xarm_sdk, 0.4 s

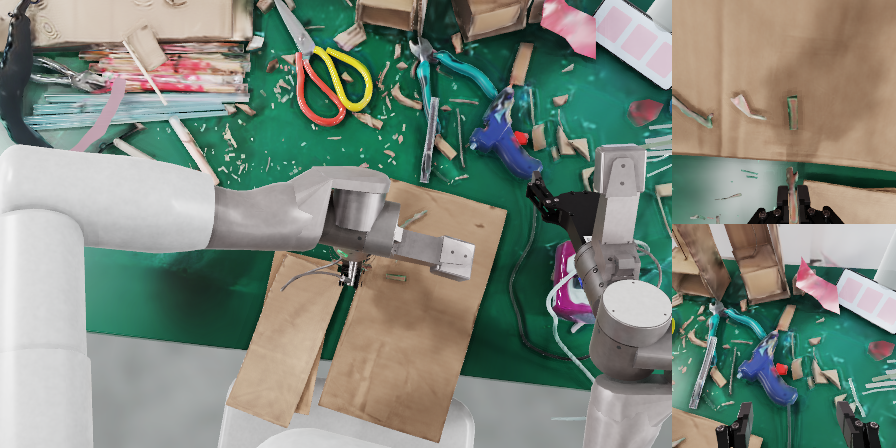R 462 -224 176, 79 14 -59, 17 -99 -1, 70. L 348 28 36, 0 0 -100, -100 4 0, 7. Camera 110 18 1125, 26 4 -97, 15 -99 0
right.set_servo_cartesian([462.0, -223.8, 176.0, -178.7, -53.8, 8.6])
right.set_gripper_position(849)
left.set_servo_cartesian([347.8, 27.8, 35.8, -179.8, 0.0, -92.5])
left.set_gripper_position(89)

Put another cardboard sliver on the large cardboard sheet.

right.set_gripper_position(850)
left.set_servo_cartesian([325.8, -7.9, 31.3, -180.2, -0.2, -91.4])
left.set_gripper_position(0)
